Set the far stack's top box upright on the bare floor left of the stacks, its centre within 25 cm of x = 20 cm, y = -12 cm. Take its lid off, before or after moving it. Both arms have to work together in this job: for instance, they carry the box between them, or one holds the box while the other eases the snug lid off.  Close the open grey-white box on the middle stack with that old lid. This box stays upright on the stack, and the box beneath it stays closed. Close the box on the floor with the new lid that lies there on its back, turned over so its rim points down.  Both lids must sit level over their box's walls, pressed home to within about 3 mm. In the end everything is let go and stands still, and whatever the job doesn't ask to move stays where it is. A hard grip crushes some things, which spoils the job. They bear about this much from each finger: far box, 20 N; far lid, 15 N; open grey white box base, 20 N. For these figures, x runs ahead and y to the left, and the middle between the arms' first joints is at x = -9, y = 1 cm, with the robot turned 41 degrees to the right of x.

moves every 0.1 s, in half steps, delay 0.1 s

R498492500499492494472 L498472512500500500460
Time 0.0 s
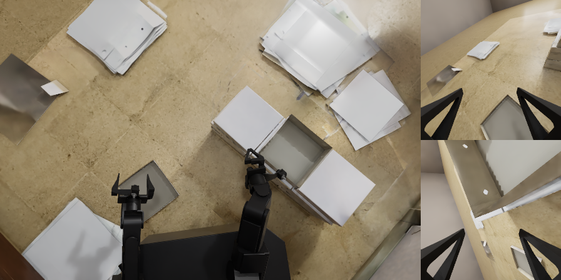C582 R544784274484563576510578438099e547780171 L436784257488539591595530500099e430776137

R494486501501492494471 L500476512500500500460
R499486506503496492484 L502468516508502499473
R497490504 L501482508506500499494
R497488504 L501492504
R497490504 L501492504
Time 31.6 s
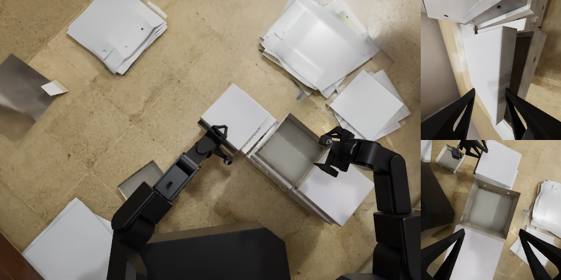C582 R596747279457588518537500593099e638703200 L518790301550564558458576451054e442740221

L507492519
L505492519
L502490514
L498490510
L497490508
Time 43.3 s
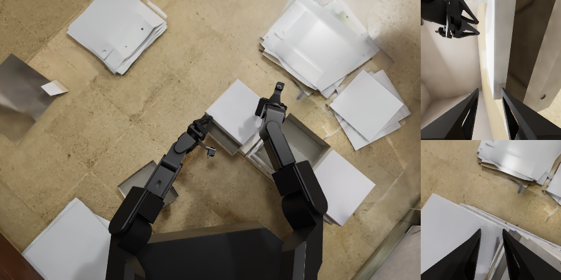C582 R563791326509590542596503473038e586732237 L506789312563526573483597480041e439744217

R502516500500502502495
R502512498498502502495
R500508498500502502495
R500504498500502502495
R498504498500502502495
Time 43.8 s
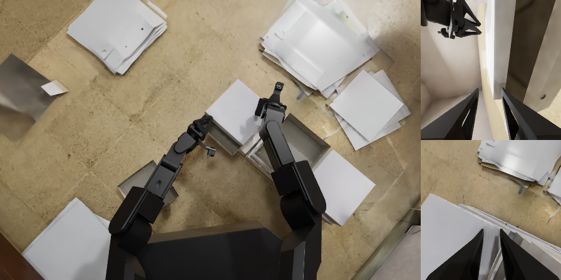C582 R563793327509590543596503473028e585733237 L506789312563526573483597480041e439744217

R498504498500502502495
R496506497498500502495
R498506498498500502495
R502504498500502500495
R504502499500502500495
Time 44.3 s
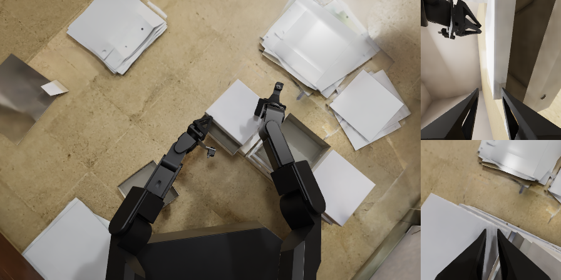C582 R563793327508590543596504473018e584733237 L506789312563526573483597480041e439744217

R500502498500500500495
hold
hold
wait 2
R495502505502496502500
R486504510503490505500
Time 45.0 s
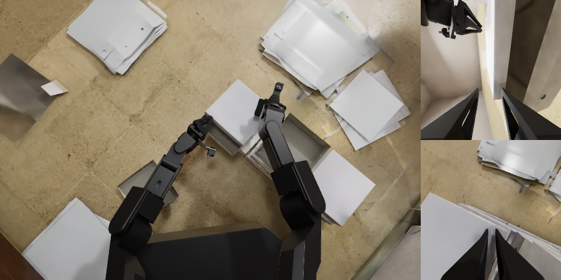C582 R563793327508590543596504474013e584733237 L506789312563526573483597480041e439744217

R484506510501490504500
R486506510502492502500
R482502511503492505500
R480500513503492505500
R481498515503492505500
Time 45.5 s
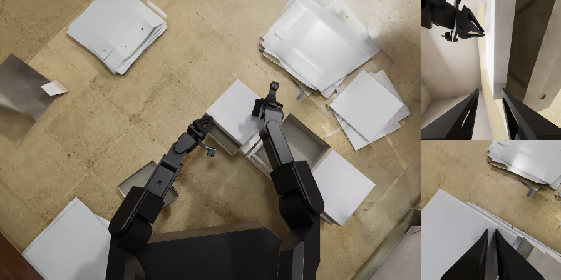C582 R559795329501589546598508483013e584733237 L506789312563526573483597480041e439744217

R483498516503492505500
R490490515504496503500
R494490513504498503500
R492494513
R495498509
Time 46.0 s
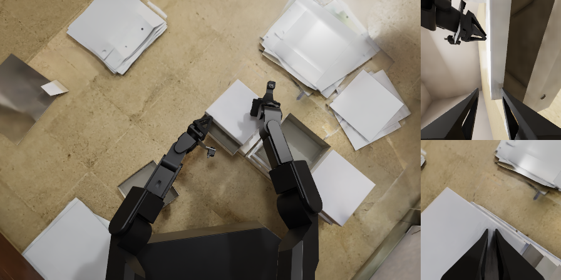C582 R556797330496588547599511489013e582733238 L506789312563526573483597480041e439744217

R495498509
R496496510
R497494508
R497492508
R496492510
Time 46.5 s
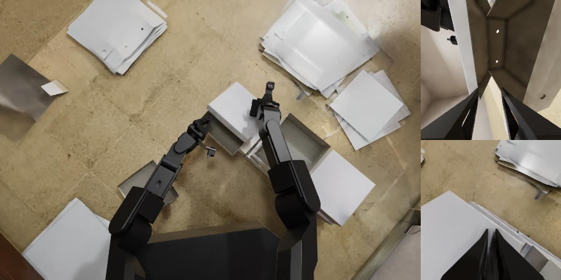C582 R556799330496588547599511489013e581733238 L506789312563526573483597480041e439744217

R497494508
R497494508
R497490508
R497490508
R495488509
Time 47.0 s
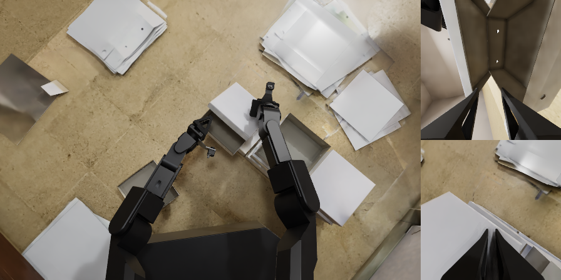C582 R556800330496588547599511489013e580733238 L506789312563526573483597480041e439744217

R497488508
R497490508
R497494506
R498496502
hold
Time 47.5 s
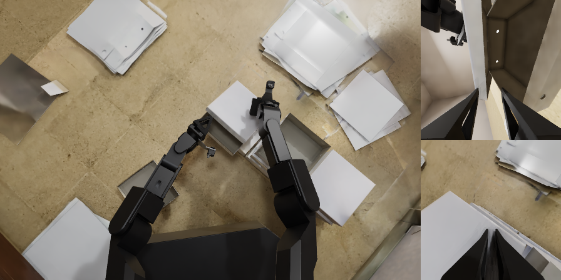C582 R556799331495588548599511488013e580733239 L506789312563526573483597480041e439744217

hold
hold
L499494504493500503500
L497488506489500508500
L496470510491500509500
L500454516493500509500
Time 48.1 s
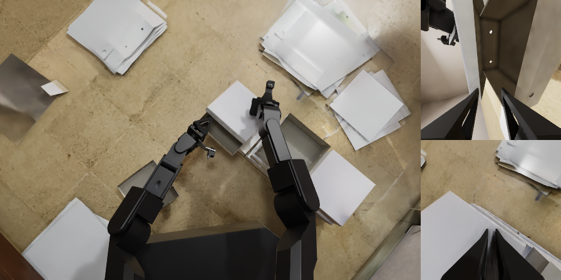C582 R556799331495588548599511488013e580733239 L505791311561535571478594472041e438744217

L503452517495500509500
L506458513493502507500
L505472507
L501480508
L499490506
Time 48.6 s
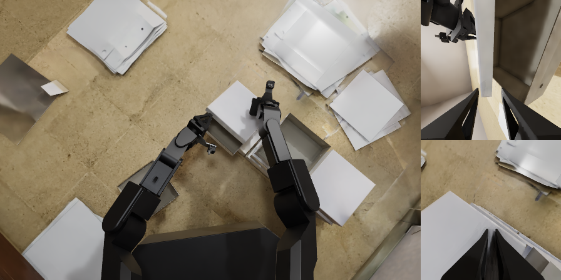C582 R556799331495588548599511488013e580733239 L505785313559544568473590466041e435739220

L499494504
L503496509
L506498513
L510500516
L507504519
L510502514
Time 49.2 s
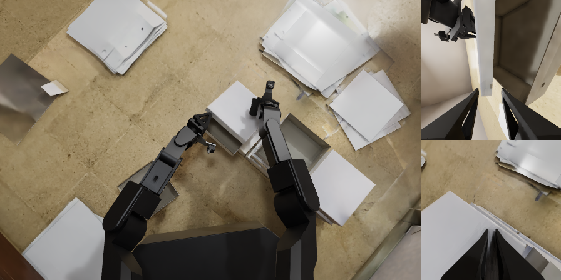C582 R556799331495588548599511488013e580733239 L505786314559544568473590466041e436738220

L508502513
L506504515
L506502513
L510502514
L510502516
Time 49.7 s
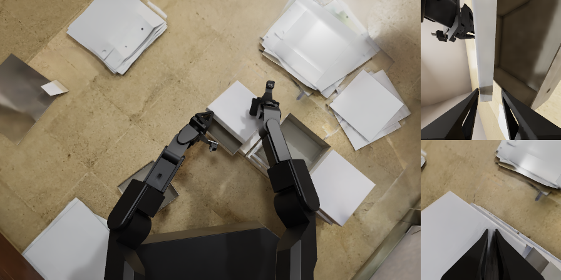C582 R556799331495588548599511488013e580733239 L507787315559544568474590465041e440738222

L506502513
L503498509
L499498506
L499498506
L499498508
L499498508
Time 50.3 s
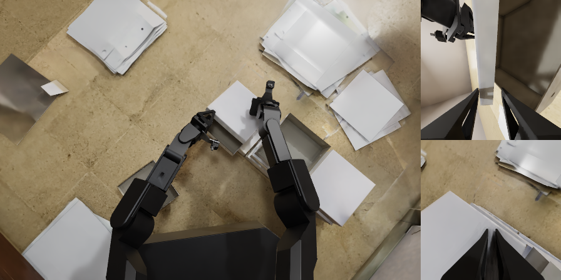C582 R556799331495588548599511488013e580733239 L508787317559544568474590465041e442737223

L501498504
L506496501
L504498501
hold
hold
